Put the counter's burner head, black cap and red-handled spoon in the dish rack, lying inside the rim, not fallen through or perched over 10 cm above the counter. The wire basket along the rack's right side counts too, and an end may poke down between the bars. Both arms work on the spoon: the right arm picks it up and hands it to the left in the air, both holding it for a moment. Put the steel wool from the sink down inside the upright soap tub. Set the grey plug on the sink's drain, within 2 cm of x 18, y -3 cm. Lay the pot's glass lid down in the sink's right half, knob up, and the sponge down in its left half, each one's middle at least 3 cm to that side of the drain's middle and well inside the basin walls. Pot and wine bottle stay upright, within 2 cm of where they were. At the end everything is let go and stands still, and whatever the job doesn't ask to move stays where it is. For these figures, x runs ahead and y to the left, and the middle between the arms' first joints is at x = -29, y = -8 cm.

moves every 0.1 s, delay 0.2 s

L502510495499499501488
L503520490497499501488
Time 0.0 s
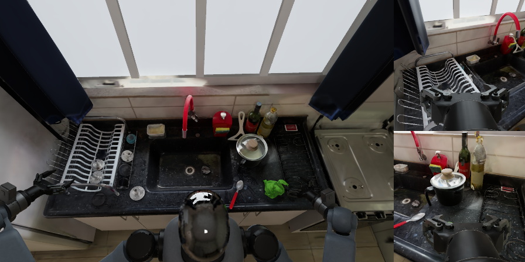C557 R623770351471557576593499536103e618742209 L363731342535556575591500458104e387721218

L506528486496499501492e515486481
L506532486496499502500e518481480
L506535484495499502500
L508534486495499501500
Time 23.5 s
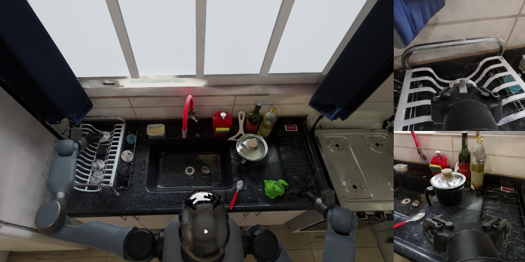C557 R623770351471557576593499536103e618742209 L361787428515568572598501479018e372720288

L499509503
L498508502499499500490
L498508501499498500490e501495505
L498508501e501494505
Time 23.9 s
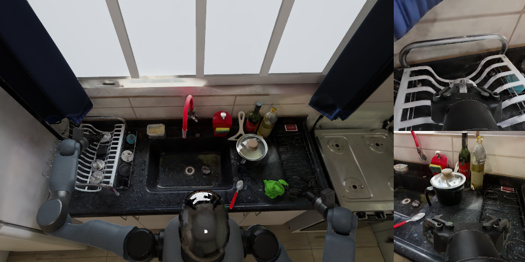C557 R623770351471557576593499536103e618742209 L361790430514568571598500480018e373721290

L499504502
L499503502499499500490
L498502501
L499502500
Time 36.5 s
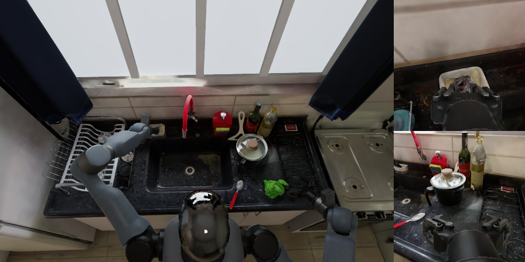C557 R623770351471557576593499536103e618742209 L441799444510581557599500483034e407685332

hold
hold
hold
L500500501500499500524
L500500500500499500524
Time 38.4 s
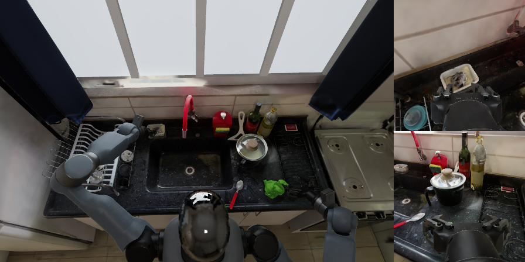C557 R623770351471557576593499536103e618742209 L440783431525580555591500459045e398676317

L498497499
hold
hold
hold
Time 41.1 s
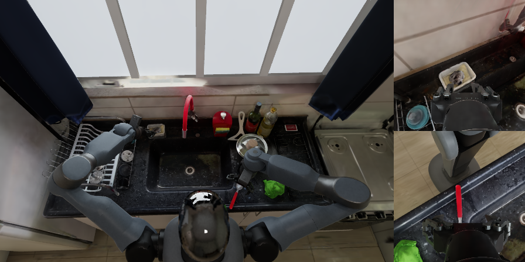C557 R558792341488598485412496547103e637687305 L439782429527580554590500456045e398674315

hold
hold
hold
hold
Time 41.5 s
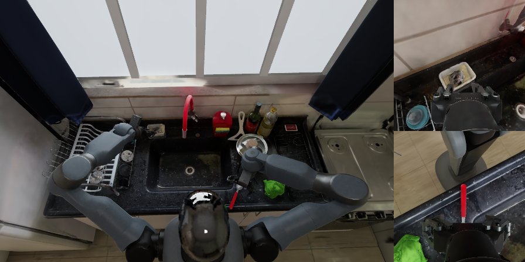C557 R559792341490598485411498545103e636685307 L439782429527580554590500456045e398674315

R500506499500500499460
R499512498500501500460
R499515495499500500460
R499515494499500500471
R499515495499500500483
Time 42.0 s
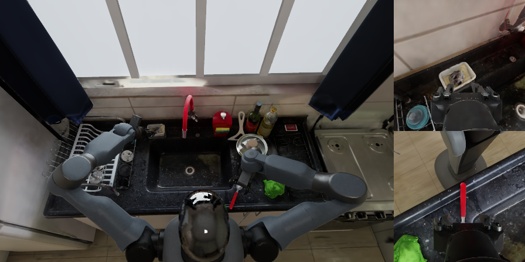C557 R559796341490598485411498545062e635685308 L439782429527580554590500456045e398674315

R499515495499500500492
R499515495
R498515495
R499510495
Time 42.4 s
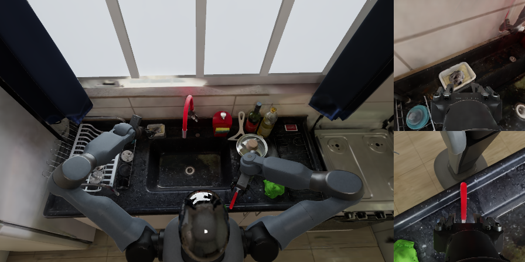C557 R558801340490598485411498545045e635687310 L439782429527580554590500456045e398674315

R500507496
R499507497
R499505497500500500460
R500502498500500500460
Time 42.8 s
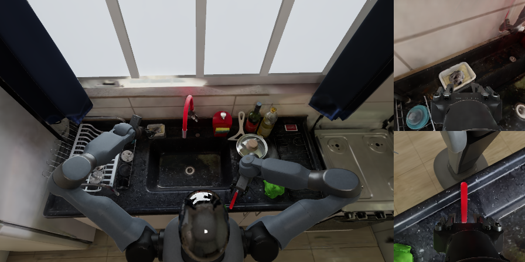C557 R558805339490598485411498545045e634687312 L439782429527580554590500456045e398674315

R500500498499500500467
R500500498499500500484e498497501
R500501499500500500484
R500501499500500500484
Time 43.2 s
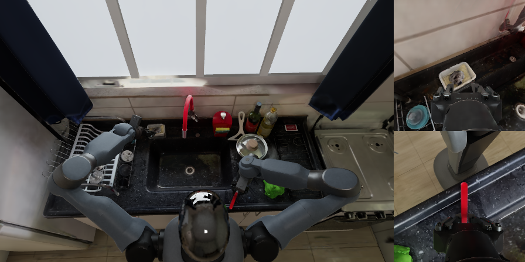C557 R558805338490598485411498545017e634687313 L439782429527580554590500456045e398674315

R500492499
R500483499
R499470501
R499463501
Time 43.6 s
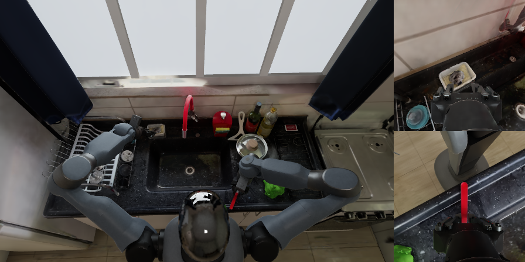C557 R558804338491598484411499545017e634686312 L439782429527580554590500456045e398674315

R498476502
R499493502
hold
hold
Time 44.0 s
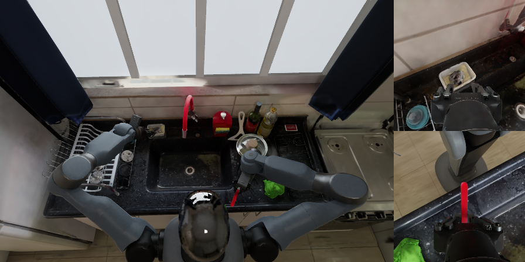C557 R558793339491598485411498545017e635684307 L439782429527580554590500456045e398674315

hold
R496499501499502501490e498498503
R484497506498507503490e493495510
R469495516498513504490e485491520
R456494525497518506490e478490528
R445493533497522508490e472490534
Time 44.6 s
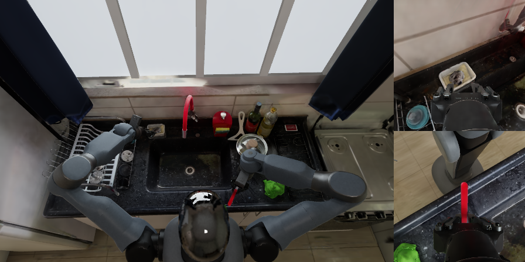C557 R551792341485597483416496554017e632682312 L439782429527580554590500456045e398674315

R437493539497525508490e467492538
R432493541496525507490e462495541
R431495541495525506490e459500541
R434497538495523504490e459504538
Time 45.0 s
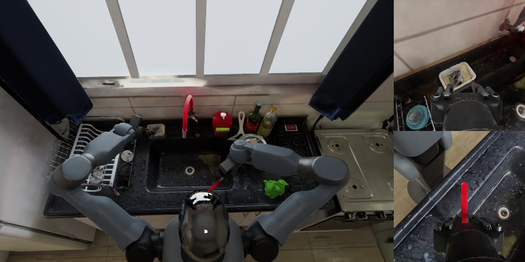C557 R525789355468594486441492581017e619679325 L439782429527580554590500456045e398674315

R440499530495520503490e461506533
R448500522495517502490e466507526
R462501515496513501490e474507519
R477500509498507501490e484505511
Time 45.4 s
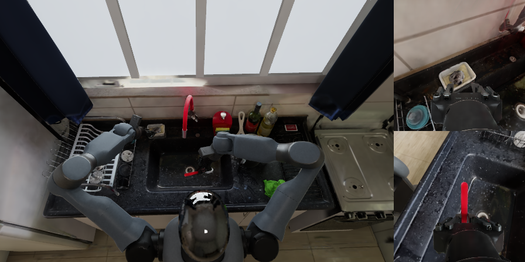C557 R503788366460591489466496594017e606680338 L439782429527580554590500456045e398674315

R491500505e494502504
R498500502
hold
hold
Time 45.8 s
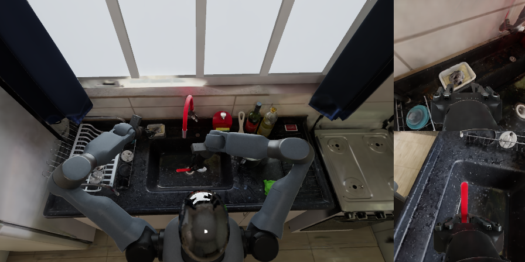C557 R495788369458590490475499597017e600682343 L439782429527580554590500456045e398674314

hold
L510497494500504500500e501497498
L535490477499513500500e501491492
L563481453498524500500e501483483
L580476428498533501500e502478475
L581477407497537503500e502476470
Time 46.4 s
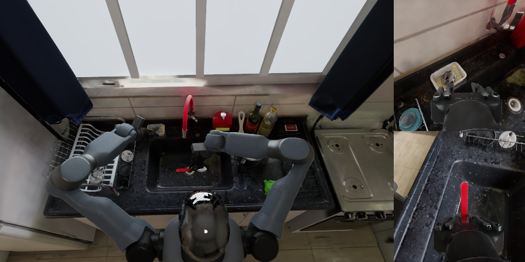C557 R495788369458590491475498597017e600682343 L448779422533581549583500444045e398672312

L569483395496537506500e502477468
L550490397495534508500e502481469
L531495414496527507500e502486475
L515498446498516504500e501491483
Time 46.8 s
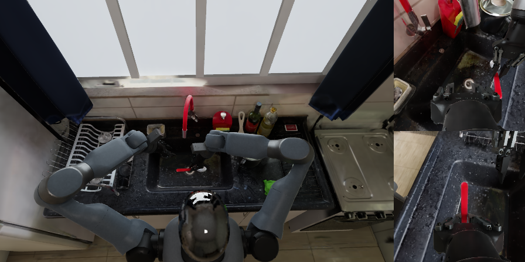C557 R495788369458590491475498597017e600682343 L478771379547586520539501408045e399662300

L506500477499506502500e501496493
L501501495
hold
hold
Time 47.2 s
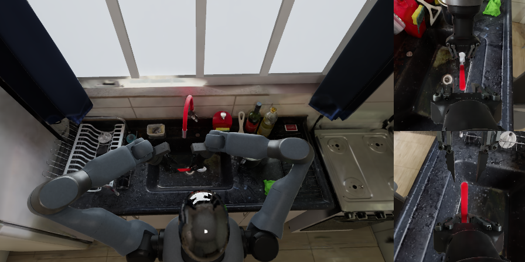C557 R495788369458590491475498597017e600682343 L482771365545588512525500403045e399659295

hold
L505509502
L508516503
L508517501
L507513500e510496513
L506511500e511495510
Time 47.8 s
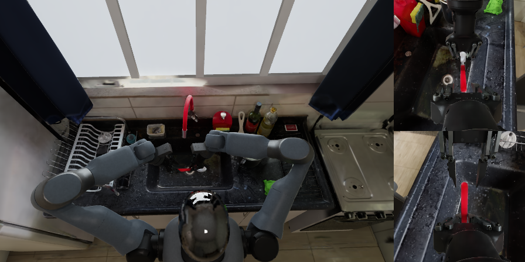C557 R495788369458590491475498597017e600682343 L484775366545589512525501403045e400660298

L503510500
L503509500
L503507500
L503505500
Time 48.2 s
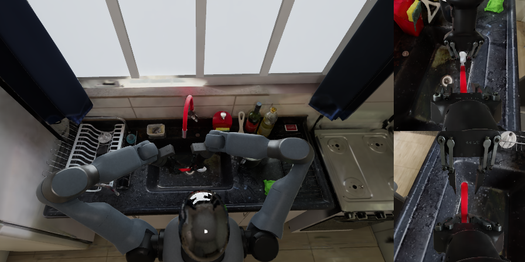C557 R495788369458590491475498597017e600682343 L486779366545589512525501403045e403659302

L503505500
L503505500
L503505500
L502502500500500499460
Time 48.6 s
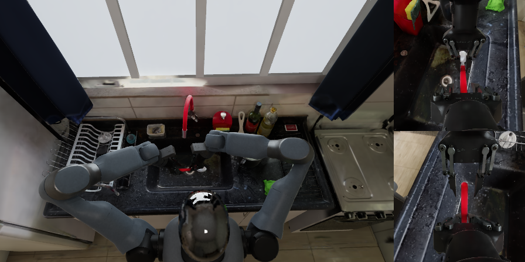C557 R495788369458590491475498597017e600682343 L487781367545589512525500403045e404659304

L502501500500500499460
L501500500500500500467e503498501
L500500500500500500484
L500500501500500500484
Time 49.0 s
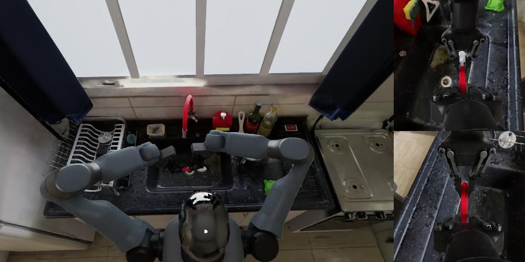C557 R495788370458590491475498597017e600682343 L487782366545588512525500403017e404660305

L500500501500500500484
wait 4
R499500500500500500534
R499500500500500500534
R500500500500500500528
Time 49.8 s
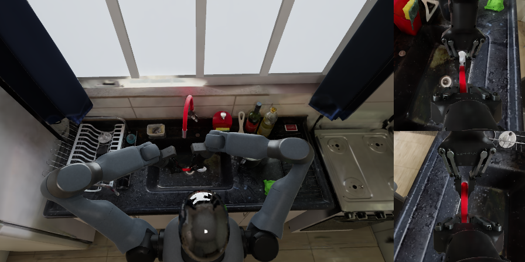C557 R495788369458590491475498597021e600682343 L487782366545588512525500403017e405659305

R501500501500500500510
hold
hold
hold
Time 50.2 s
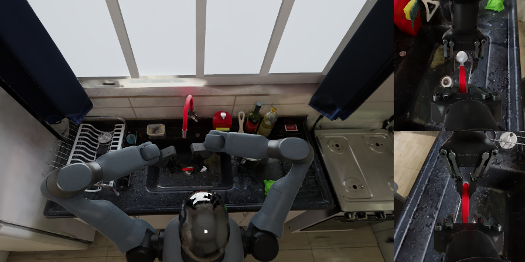C557 R495788369458590490475499597049e601682342 L487782367545588512525500403017e405659305

hold
R505493502
R509485503
R516475504500505500540
R521471503500509500540e516475475
R520476500500512501540e516474472
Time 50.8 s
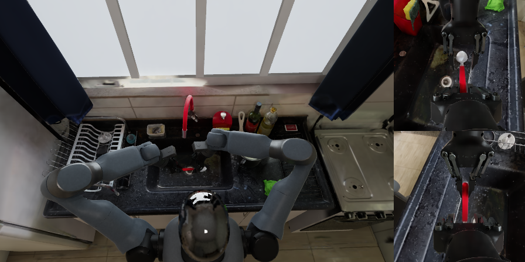C557 R498784370458590491476499597055e603680340 L487782367545588512525500403017e405659305

R518483500501515500523
R519489498500516500511
R517488497500515500500e513483475
R516489497500514500500e507478474
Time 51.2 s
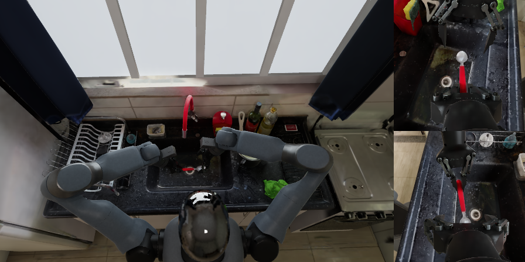C557 R507774371456590501500498600102e610672329 L487782367545588512525500403017e405659305

R515489498501513500500
R512492497500510500500
R508494497500507500500e497483484
R504497498500503500500e492483489
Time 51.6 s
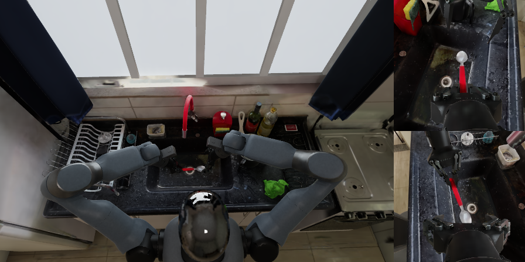C557 R513770371457590510519499598102e614667320 L487782367545588512525500403017e405659305

R503500499
R500501498
hold
hold
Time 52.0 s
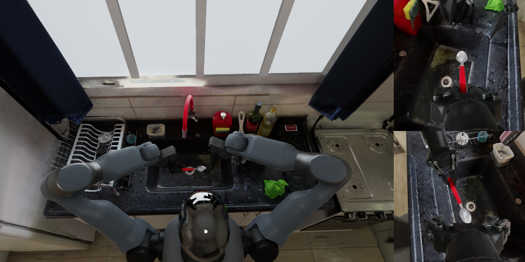C557 R514769371457590511522499598102e614663317 L487782367545588512525500403017e405659305

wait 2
L489496502500498499490
L479491503501495498490
L471487506502493497490
L468486506502493497490
L467486507502493497490
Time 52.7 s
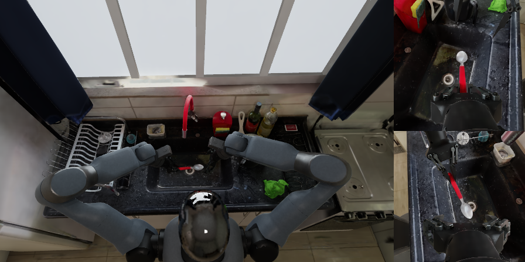C557 R514769370457590511522499598102e614663317 L482780367546587514529500404017e401660300

L467485507502493497490
L466485508502493497490
L465485509503492497490
L478490507502495498490
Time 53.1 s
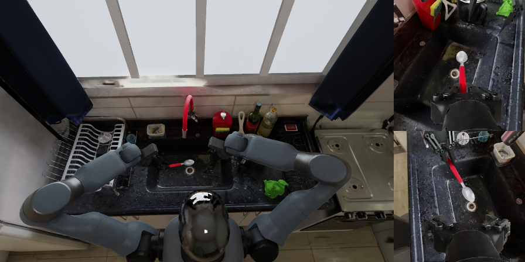C557 R514769370457590511522499598102e614663317 L469775369548585520538500408017e393663288

L478491506502495498490
L470489507502493497490
L464487509502491497490
L477491506502494499490e499500485
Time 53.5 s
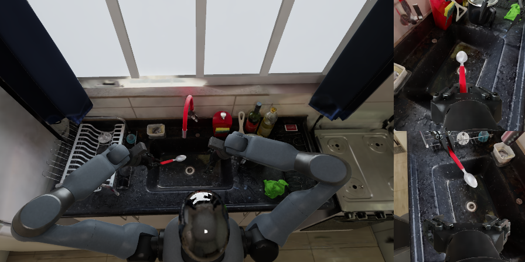C557 R514769370457590511522499598102e614663317 L456770372550582527547501412017e388666278

L477492506502494499490
L470492507502493498490
L464490510503491497490
L476493507502494498490
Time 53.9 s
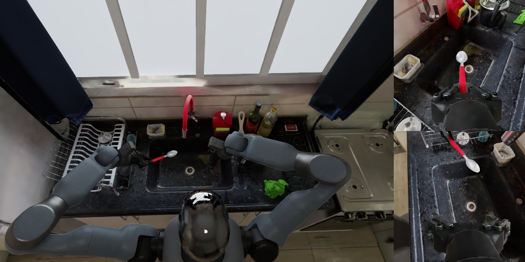C557 R514769370457590511522499598102e614663317 L445767375549581534556501417017e387668271

L477494507502494498490
L470493508502492498490
L463492509502490498490
L477494507502494499490
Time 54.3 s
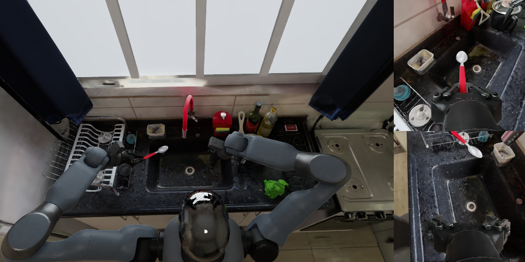C557 R514769370457590511522499598102e614663317 L436765377547579539563501422017e386670266

L477496507502494499490
L469496508502491498490
L462496510503489498490
L476496508502493499490
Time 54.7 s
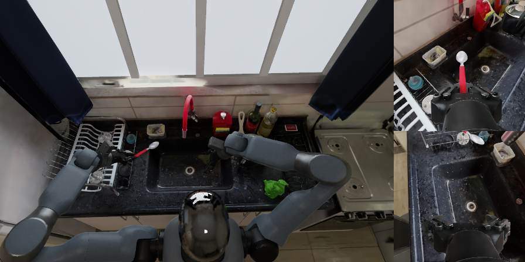C557 R514769370457590511522499598102e614663317 L423764380544577547572501431017e385671262

L476497507502493499490
L469498509502490499490
L463499510502489499490
L477499507502493499490
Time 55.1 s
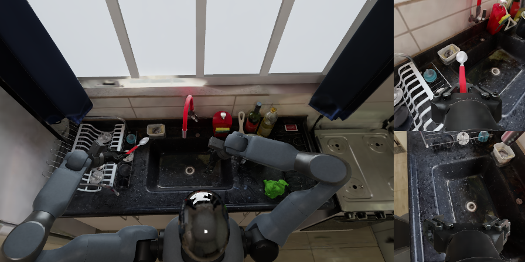C557 R514769370457590511522499598102e614663317 L413763383539575553579502439017e385672260

L475500507502492499490
L469500509502490499490
L463501510503489499490
L476500507502493499490
